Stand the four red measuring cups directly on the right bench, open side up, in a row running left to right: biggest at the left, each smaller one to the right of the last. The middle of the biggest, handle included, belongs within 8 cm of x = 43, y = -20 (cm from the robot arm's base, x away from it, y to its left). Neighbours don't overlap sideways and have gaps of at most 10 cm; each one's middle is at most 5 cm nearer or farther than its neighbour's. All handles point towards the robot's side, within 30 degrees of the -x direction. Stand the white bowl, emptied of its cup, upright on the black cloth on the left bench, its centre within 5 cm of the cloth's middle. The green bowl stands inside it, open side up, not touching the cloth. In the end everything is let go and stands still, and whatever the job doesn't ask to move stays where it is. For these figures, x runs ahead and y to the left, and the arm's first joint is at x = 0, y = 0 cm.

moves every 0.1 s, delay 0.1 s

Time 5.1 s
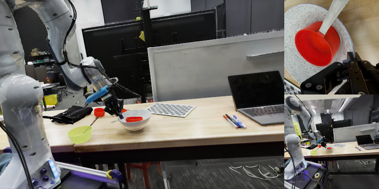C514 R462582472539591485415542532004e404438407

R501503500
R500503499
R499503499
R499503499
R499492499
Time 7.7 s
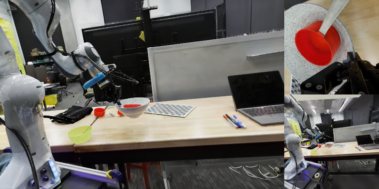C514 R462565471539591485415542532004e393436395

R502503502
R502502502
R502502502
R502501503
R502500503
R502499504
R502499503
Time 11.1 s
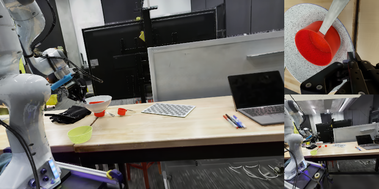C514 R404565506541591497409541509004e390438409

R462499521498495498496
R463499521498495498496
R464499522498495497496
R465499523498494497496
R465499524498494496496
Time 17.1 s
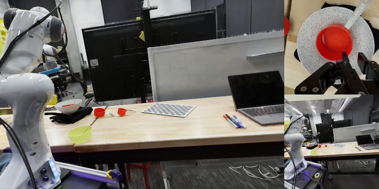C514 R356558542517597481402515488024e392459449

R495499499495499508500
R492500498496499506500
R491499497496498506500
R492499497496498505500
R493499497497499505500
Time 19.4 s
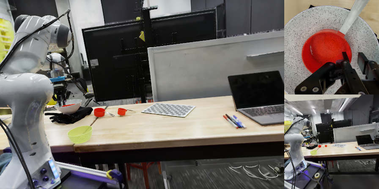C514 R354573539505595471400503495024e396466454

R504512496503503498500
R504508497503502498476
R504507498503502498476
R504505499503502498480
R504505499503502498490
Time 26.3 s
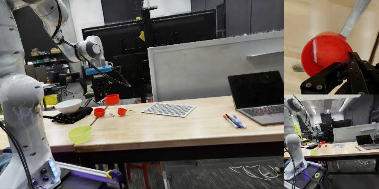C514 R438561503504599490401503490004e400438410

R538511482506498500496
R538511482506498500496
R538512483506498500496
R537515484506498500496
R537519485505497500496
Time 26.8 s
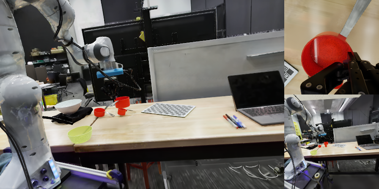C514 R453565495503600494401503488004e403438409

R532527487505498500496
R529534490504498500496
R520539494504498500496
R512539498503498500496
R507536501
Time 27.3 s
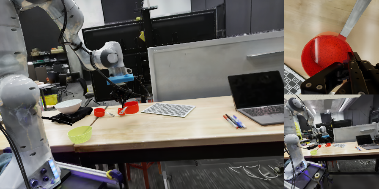C514 R464574490503600498401503487004e408440411

R504525502
R504521502
R504517501
R505516501
R505516500
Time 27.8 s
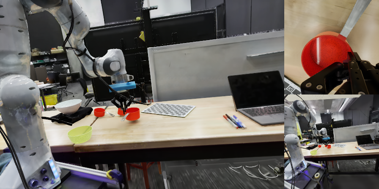C514 R464582490501600499401501487004e413442415

R504515500
R504515500
R504515500
R504514500
R503511500501500498514
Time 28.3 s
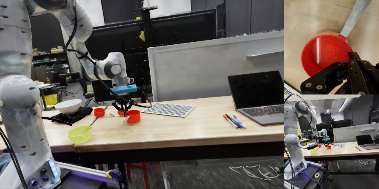C514 R465586490501600499401501486004e415443417

R503508500501500498512
R503506500501500498511
R503505500
R503505501
R503505501
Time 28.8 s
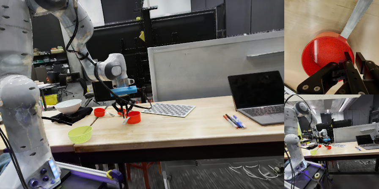C514 R465587490501600499401501486016e416444418

R502505500
R500503499
hold
hold
hold
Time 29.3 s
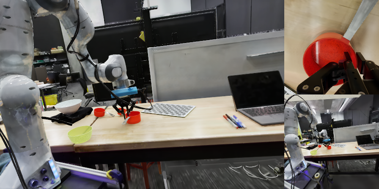C514 R466589490503600500401503486016e417444418

hold
hold
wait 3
R500488500
R499478500
R496468502
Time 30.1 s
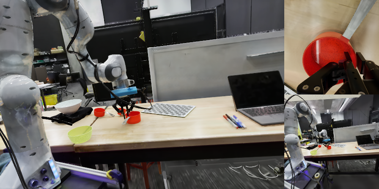C514 R466588490503600500401503486016e416444418

R491461502
R479468511499497501500
R469477520499495502500
R461487526499491503540
R458494529498488504540
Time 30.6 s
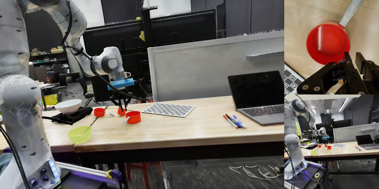C514 R462578494506600501402506482018e410441414

R460496530498485504540
R462496532498484504540
R464496533498482504540
R465498534498481504540
R466499535498480504532
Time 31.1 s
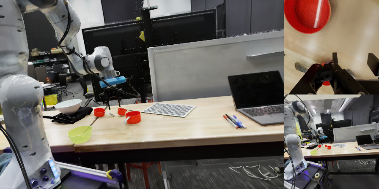C514 R447576504505600501407506465061e407441416

R466501535498480505523
R466501535497480504513
R466501536497480504500
R466501536497480504500
R466501537497480504500
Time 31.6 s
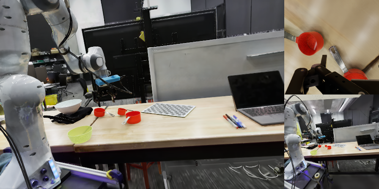C514 R434575515504600502417504445089e407442420

R468501535497481503500
R472501532497483503500
R477501527497485503500
R486502520497489503500
R489502517497491503500
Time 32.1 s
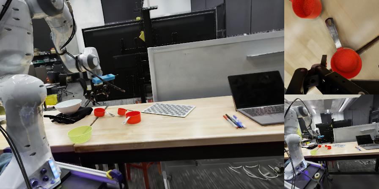C514 R423574525502600502429503430089e407444425

R490502515497493503500
R489501515498493503500
R489501514498494502500
R489501513498494502500
R490501512497494502500
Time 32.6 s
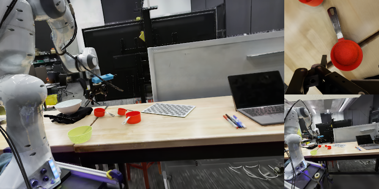C514 R420574529502600502433502426089e408446427

R490501512497495502500
R491501512498495503500
R493502510498496503500
R496502508498496503500
R497502506498497502500
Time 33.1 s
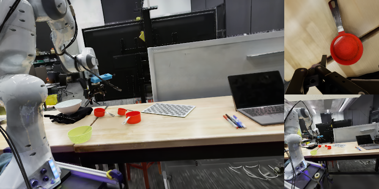C514 R417574531502600501435502424089e408446429

R498502506498497502500
R498501505498497502500
R497501505498497502500
R498501505498498502500
R499501504
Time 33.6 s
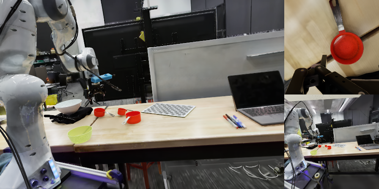C514 R417574532501600500436501423089e408447430

R500501502
hold
hold
hold
hold
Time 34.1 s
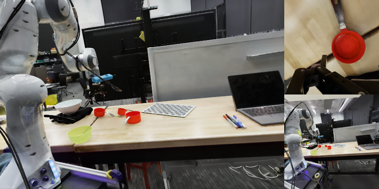C514 R417574533500600499437500422089e409448431

R499499499
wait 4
R500511499498495502500
R500523499497490503500
R500535500497490503500
R500544502497491503500
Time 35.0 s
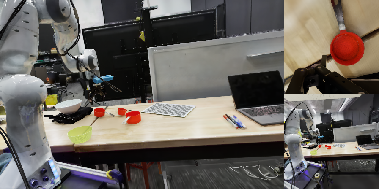C514 R417577532499600497441497419089e410449432

R501542505499494502500
R503538508501496500500
R505530508502498499500
R505523508502499498500
R505517507502499498500
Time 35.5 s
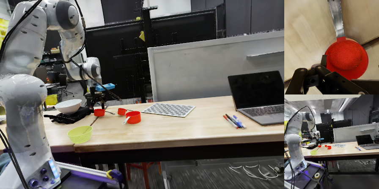C514 R416589531495600494446493416089e414454438

R504516505
R503515504501499498460
R503515503501499498460
R502514502500499498460
R502512502501499498460
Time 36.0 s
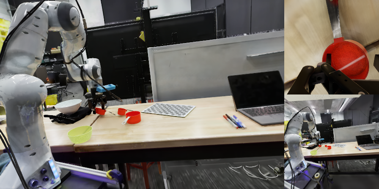C514 R416591531495600495446493416070e415455439

R504508504502500497460
R504506505502500497460
R503505504501500498460
R501503503501501498464
R500502502501501499474
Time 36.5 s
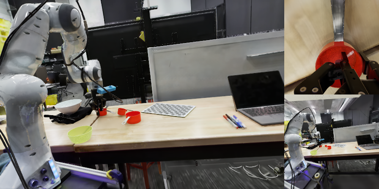C514 R417593532497600495447494415021e415456440

R500501502500501499484
R500500500500501500494
R501502497
R501502497
R501502497
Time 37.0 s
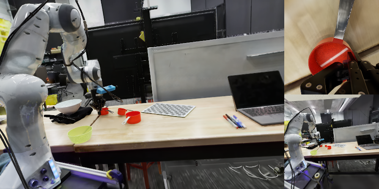C514 R417593533498600497447496416004e415456440

R501502496
R501502497
R501502497
R501502497
R501490497
R501479497
R501466496
R500454497
R498443499
R495438499
R493437499
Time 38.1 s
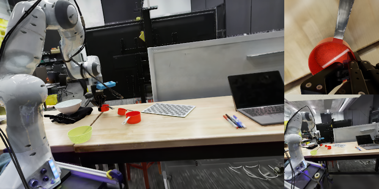C514 R418585533499600495445496417004e413453437

R493439498500497502496
R493441497500497502496
R493442498500497502496
R493456498501497502496
R493469498501497503496
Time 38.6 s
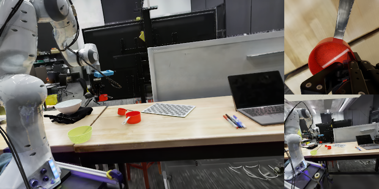C514 R419567533500600495444496417004e409447430

R493482498500497503496
R493488498500497503496
R492490498500497503496
R492489499500497503496
R494490499500497502496
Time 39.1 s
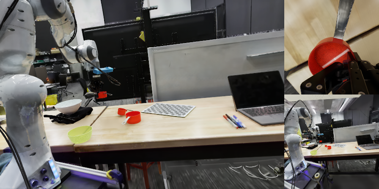C514 R418563532499600495445496417004e407446428

R497491500
R498494500
R499497500
hold
hold
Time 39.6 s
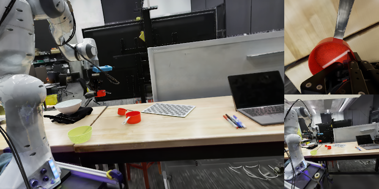C514 R417560532498600495447495415004e407445426

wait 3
R510502494501502500496
R519502489501503501496
R530504481502508501496
R537505475503511501496
R541506472505514500496
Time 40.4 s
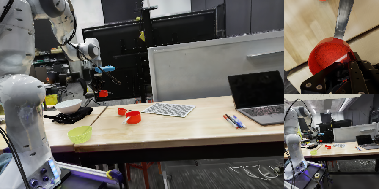C514 R422561530496600495443494418004e408445425

R541507471506516500496
R540507471506517499496
R539507471506517499496
R538507471506517499496
R538507471507518498496
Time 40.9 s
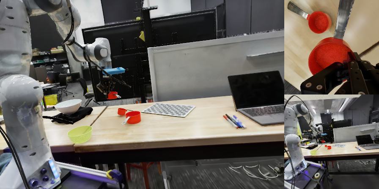C514 R436563522493600500429495429004e409443420

R538507471507518498496
R538507471506518498496
R538507471506519498496
R539507472506519498496
R539507472506519497496
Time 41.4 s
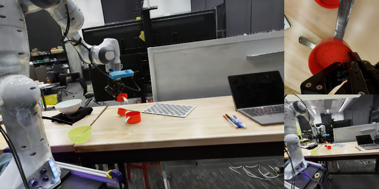C514 R453567511493599508415499448004e409441415

R538507473505519497496
R538507473505520497496
R537506473505520497496
R538506473506520497496
R538506473505520497496
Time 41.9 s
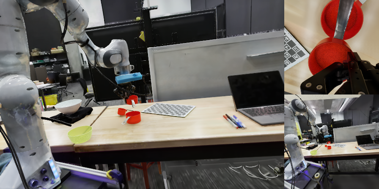C514 R469570501497599515405502468004e411441412

R538506473505520497496
R538507473505520496496
R538508474505520496496
R538509474505520496496
R538511475504520497496
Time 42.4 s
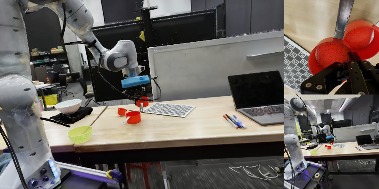C514 R484571491503598521401506490004e414441411

R539513476504520497496
R538520478504519497496
R537525479504518496496
R525522486502513497496
R516527491501509498496
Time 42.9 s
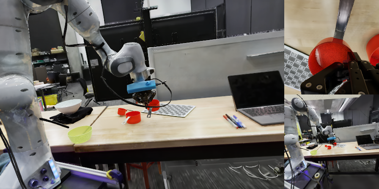C514 R498576482511596524401508512004e419443411

R510529496501506498496
R509530498501505498496
R508523499501503498496
R506521501
R505518502
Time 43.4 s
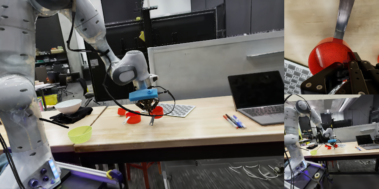C514 R501584479513596524402508519004e424446414

R505516504
R505516504
R505515504
R505514504
R506513504
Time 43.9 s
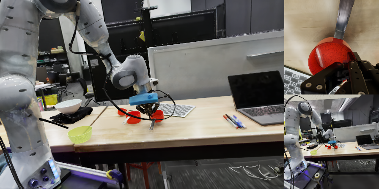C514 R501589479513596524402508519004e427448415

R506513504
R506510504
R506508504500500498514
R506505504500500498512
R505504504501500498511
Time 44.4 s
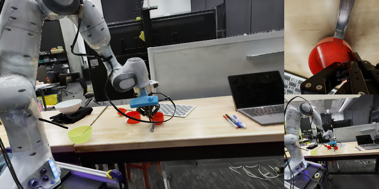C514 R501592479513596524402508519010e430449417

R505504504
R504504504
R504504503
R503503502
R502502501
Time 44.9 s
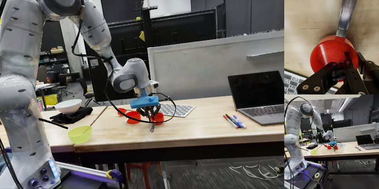C514 R502593480514596524402509519016e430450417

hold
hold
hold
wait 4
R497489497
R496479495
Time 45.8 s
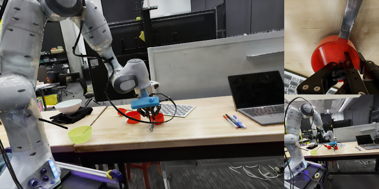C514 R502593480514596525402510519016e431450417

R494464493
R491453490
R478454486498497502510
R466458483497494503510
R453470481495488505507
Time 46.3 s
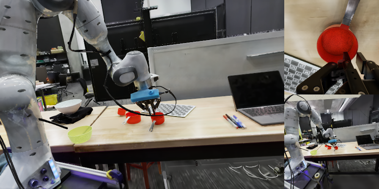C514 R502582481515595527402510518022e425446413

R444480481493483506500
R440487482492479507500
R440490482492478507500
R441492482492477506500
R442492482492477505500
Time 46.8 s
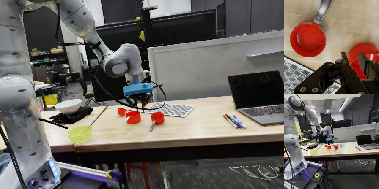C514 R486576478501597523400502496026e413440408

R442491481492477505500
R443491481491477504500
R444490481491477504500
R444491481490477503500
R445491480490477503500
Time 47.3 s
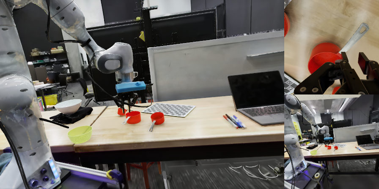C514 R467575476489598514406494467026e405438404

R446491480490477502500
R447491479490478502500
R448491479490478501500
R449491478490478500500
R450491478490477499500
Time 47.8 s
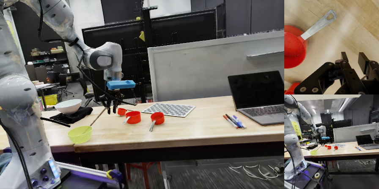C514 R447573473482598500419485443026e398437401

R465492480492484499500
R469492481492485498500
R472493480492486498500
R473494481492486498500
R480495483494490498500
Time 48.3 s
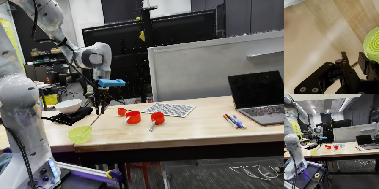C514 R433571471481598489434479428026e392436399

R483495484495493497500
R486495484496494497500
R487495483496495497500
R488494484496495497500
R489494484496496497500
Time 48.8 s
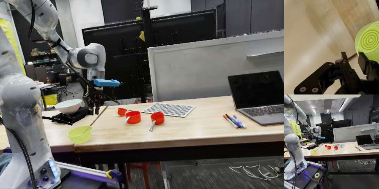C514 R427571470482597484440477424026e390436397

R490494485496496497500
R491495485496497497500
R491495486497497497500
R494496486497498497500
R496496486497499497500
